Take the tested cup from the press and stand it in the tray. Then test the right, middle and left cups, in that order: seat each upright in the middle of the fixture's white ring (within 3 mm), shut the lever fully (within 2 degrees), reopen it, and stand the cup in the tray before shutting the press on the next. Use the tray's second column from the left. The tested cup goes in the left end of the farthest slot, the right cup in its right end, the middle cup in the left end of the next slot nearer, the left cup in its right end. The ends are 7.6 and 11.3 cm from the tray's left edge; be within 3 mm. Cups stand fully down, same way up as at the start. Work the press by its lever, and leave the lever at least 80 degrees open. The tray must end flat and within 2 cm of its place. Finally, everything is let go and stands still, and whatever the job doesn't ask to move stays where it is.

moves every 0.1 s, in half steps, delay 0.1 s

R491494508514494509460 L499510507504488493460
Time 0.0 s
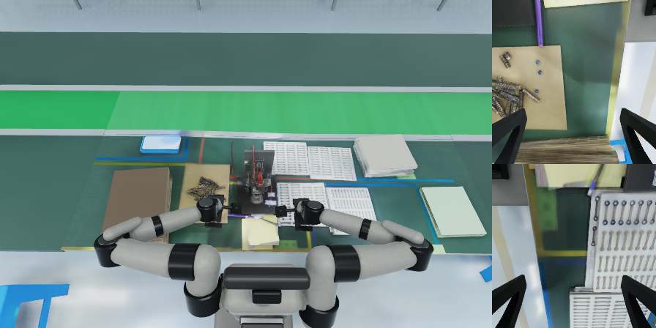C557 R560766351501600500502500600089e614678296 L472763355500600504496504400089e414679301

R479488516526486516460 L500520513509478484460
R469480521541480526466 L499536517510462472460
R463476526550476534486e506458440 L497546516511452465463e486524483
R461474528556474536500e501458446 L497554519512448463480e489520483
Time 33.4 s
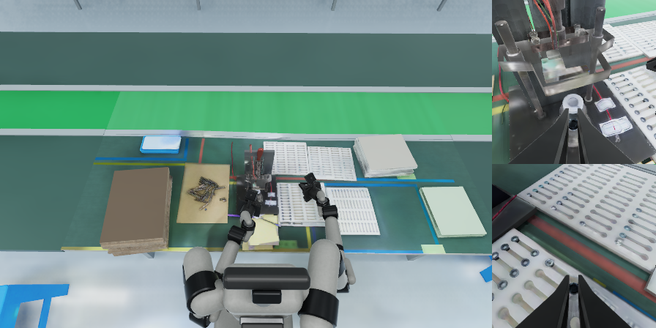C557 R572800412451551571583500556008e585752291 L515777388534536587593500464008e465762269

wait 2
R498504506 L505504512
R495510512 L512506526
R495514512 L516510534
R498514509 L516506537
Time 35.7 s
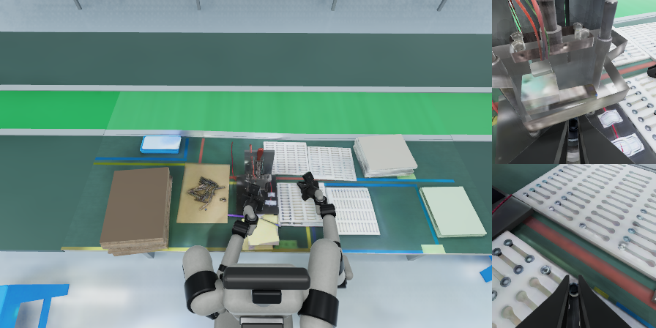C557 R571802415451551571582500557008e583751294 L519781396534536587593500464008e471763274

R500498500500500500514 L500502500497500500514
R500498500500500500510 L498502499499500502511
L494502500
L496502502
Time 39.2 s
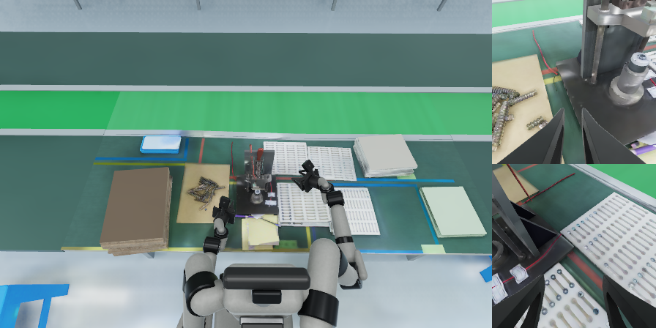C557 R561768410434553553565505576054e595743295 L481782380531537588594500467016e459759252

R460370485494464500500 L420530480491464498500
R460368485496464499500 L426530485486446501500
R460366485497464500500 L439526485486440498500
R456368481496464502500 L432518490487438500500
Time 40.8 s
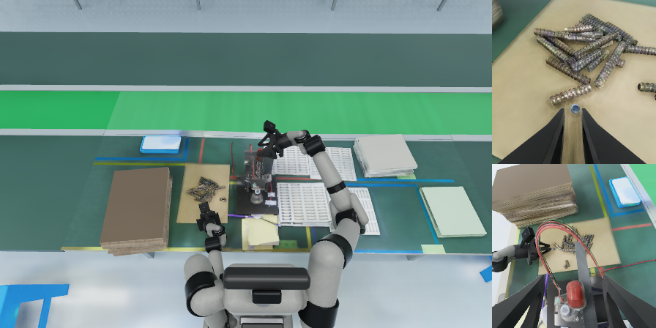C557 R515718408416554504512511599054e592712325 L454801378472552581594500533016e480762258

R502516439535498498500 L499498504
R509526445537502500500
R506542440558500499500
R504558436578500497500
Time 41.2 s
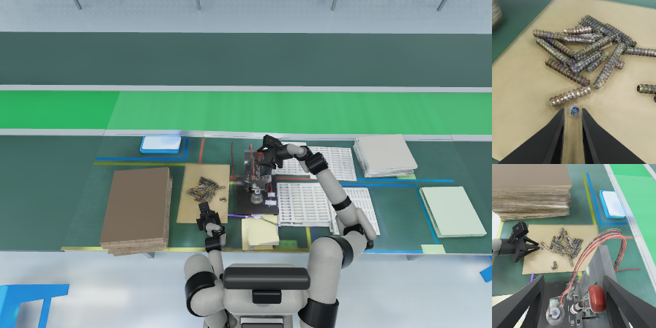C557 R514719397416550522511476597054e599722312 L454800379472552581595500533016e480762258

R503580432588500495500
R504592436589500496500e536546371
R504604449589500496500e516540394
R503608459589500494500
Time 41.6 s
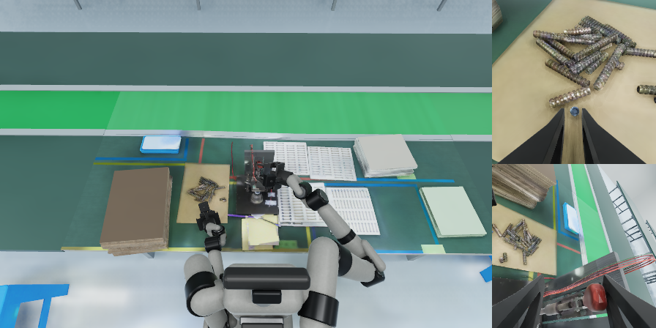C557 R514730387417524550511419558054e604735292 L454800379472551581595500533016e480762258

R504602477580500494500
R502592491569500498500
R500562500543500499500
R499544502518500500500
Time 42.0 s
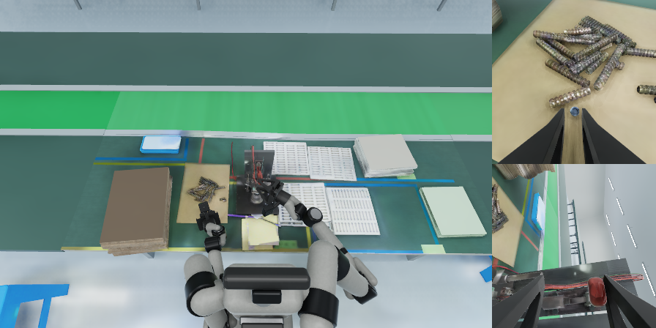C557 R515746384418500557509401513054e599743283 L454800379472551581595500533016e480762258

R497522500506498500500
R498516499
R498514499
R500516497
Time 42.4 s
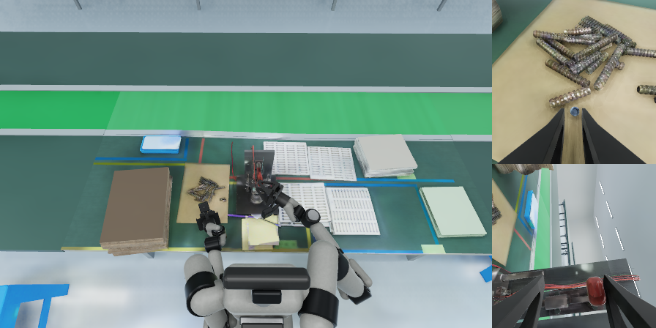C557 R515747384418497557510401509055e597745283 L454800379472551581595500533016e480762258

R500516497
R498516499
R498512499
R498512499
R498512499
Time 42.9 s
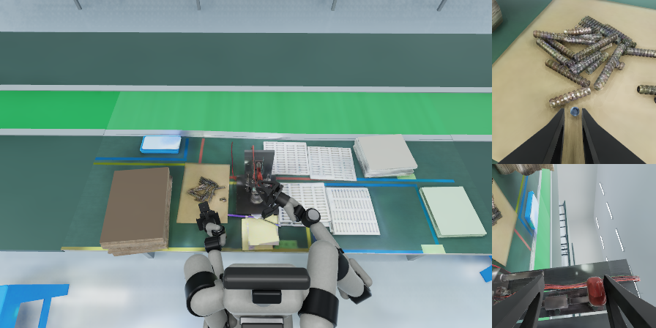C557 R515747384417497556510401509055e597745283 L454800379472551581595500533016e480762258

R500482500498500499487
R500450500498500499487
R499424504491500498491
R502406507489500501500
R503406521466500500500
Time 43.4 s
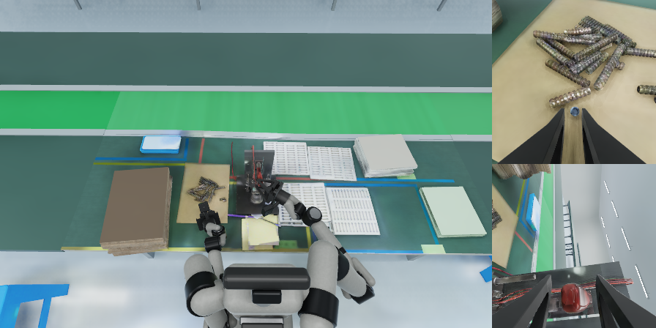C557 R514738385417502556509402517041e600741285 L454800379472551581595500533016e480762258

R503410531443502502500e544434550
R504408548435502503500e538424573
R504412558432500503500
R503430568429500503500
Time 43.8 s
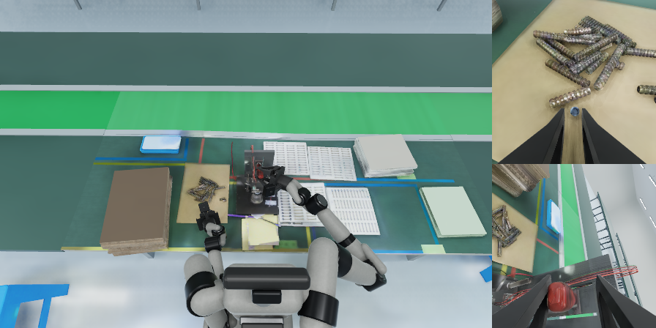C557 R515726392417528548509422562041e605730296 L454800379472551581595500533016e480762258

R503438578429502503500
R502452582432502503500e467434605
R498456580434502504500e455428603
R499466567451502503500
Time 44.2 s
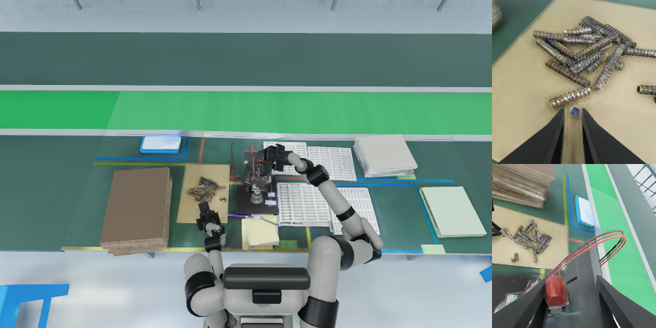C557 R516722406417548528510464593042e601719313 L454800379472551581595500533016e480762258

R497472550465502502500
R522472524485502503500
R546466505
R562472473503512505500
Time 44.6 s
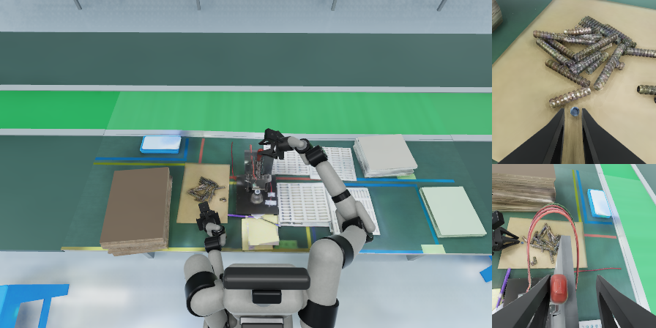C557 R520719412417552520511480597042e598714319 L454800379472551581595500533016e480762258

R561484446502522507500
R534520413497540510500
R518546398495554512500
R490588406494558513500
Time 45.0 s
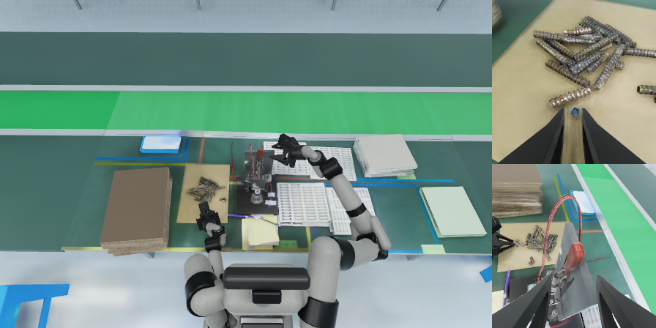C557 R528717399421545543537479590042e607718306 L454800379472551581595500533016e480762258

R478622430493558515500e528520417
R477634449493558518500e537470447
R486622457497562513500
R489620467497564513500
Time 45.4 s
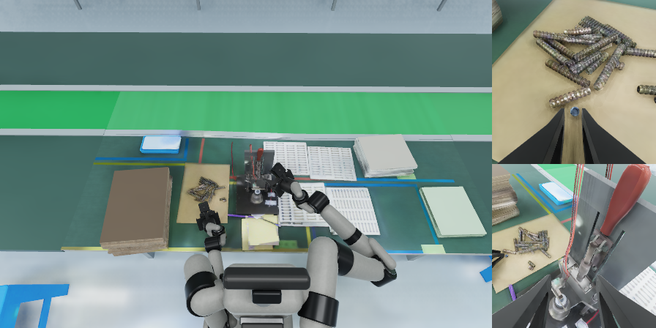C557 R524746387444541572575489565042e605732289 L454800379472551581595500533016e480762258

R479620469496558517500
R483606486500556518500
R485608487499554517500
R482588500496538515500e354596419
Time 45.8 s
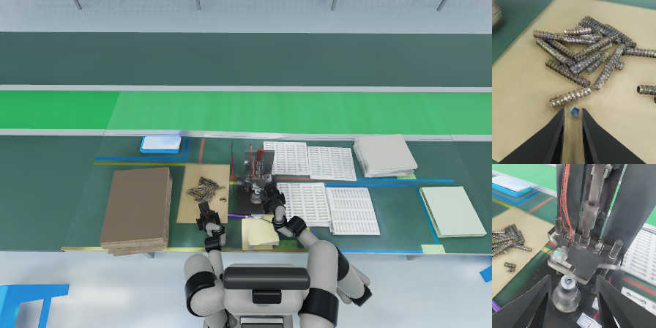C557 R522766384467536587593495538042e591749279 L454800379472551581595500533016e480762258

R485560518497522510500e399548465
R492516535503510505500
R499502533505504504500
R502500523e464512496
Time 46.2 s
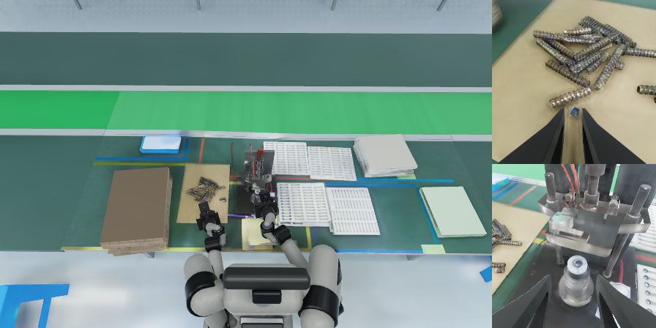C557 R518777387473538588596500529042e573759271 L454800379472551581595500533016e480762258

R505496519e458514488
R502496507
R502496501
R505494504
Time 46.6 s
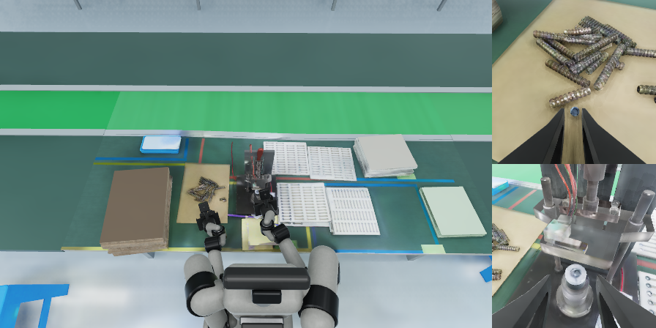C557 R518777389473536589596500529042e569760270 L454800379472551581595500533016e480762258

R505494504
R505494504
R503494503
R503496503
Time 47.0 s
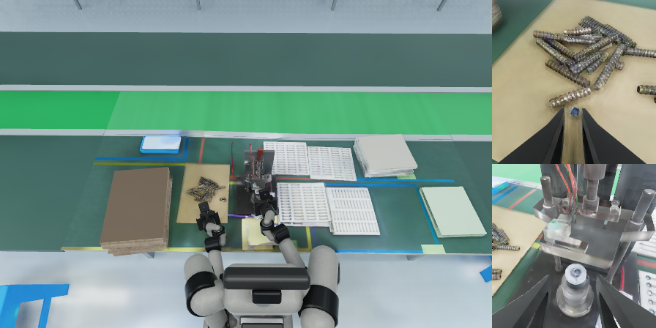C557 R518777389473537589596500529042e569760271 L454800379472551581595500533016e480762258

R503496503
R504498501
R503498500
hold
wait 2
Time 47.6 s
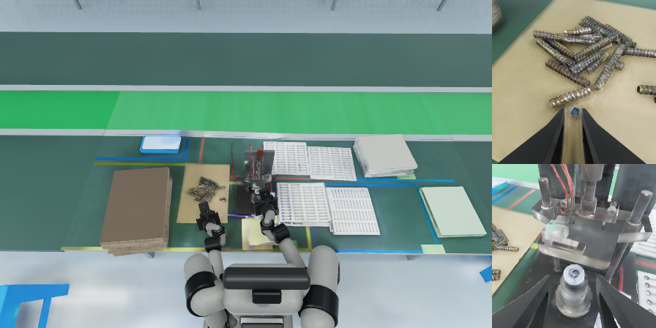C557 R519776389473536589596500529042e569760271 L454800379472551581595500533016e480762258

hold
R499502502500500500475 L499512507
R499506504500500500475 L499524517
R498510512500500500485e467508493 L497526516
R499516517e455510494 L497516513
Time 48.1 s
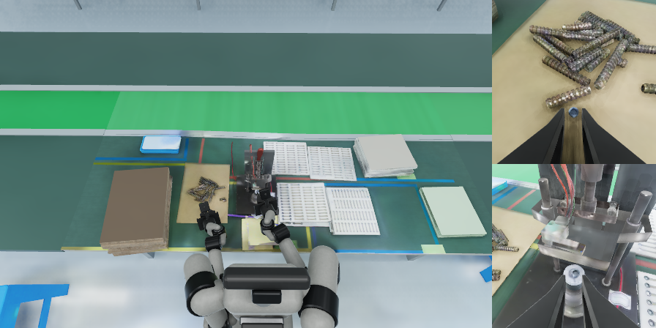C557 R519776391473536590596499529015e567761271 L454804381472552581595500532016e480763260

R493516518 L497512510
R489520517 L498510509
R493514518 L499510502
R495506519e468504504 L500510497
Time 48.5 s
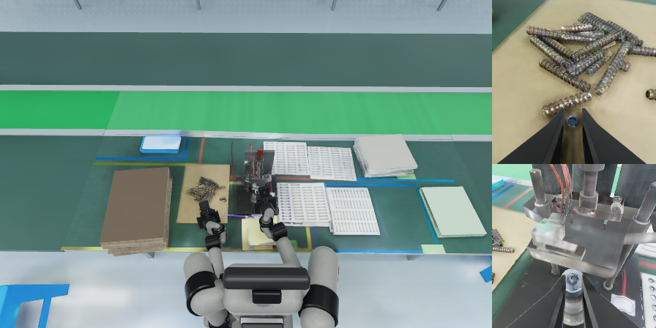C557 R518780393473537589596500528015e561762271 L453805383472550582595500533016e480763262

R497508513e464506496 L501510496
R493516505 L501510496
R494518500 L501510496
R497516500 L501508496
